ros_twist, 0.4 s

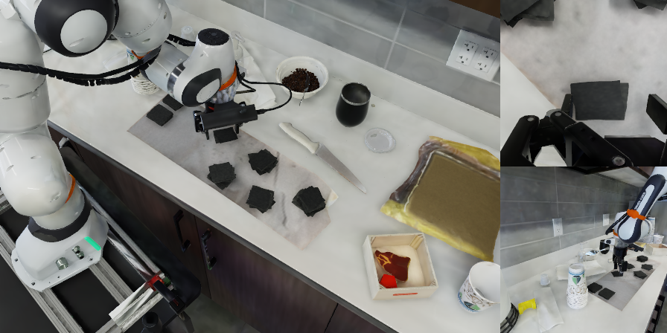R 454 -22 20, 1 -1 -100, -87 50 -1, 75. Camera -50 -661 1043, 39 41 -82, 72 -69 0

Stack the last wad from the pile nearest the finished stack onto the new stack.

twist: {linear: {x: 0.000, y: 0.000, z: -0.002}, angular: {x: 0.00, y: 0.00, z: 0.01}}
gripper: {position: 0.075}
